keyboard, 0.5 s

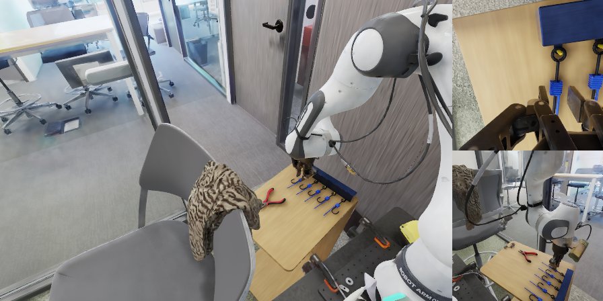R 270 786 661, -4 100 -2, 49 0 -87, 28. Camera 840, -6 67 74, 100 9 0

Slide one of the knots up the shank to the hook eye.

> f11 x1
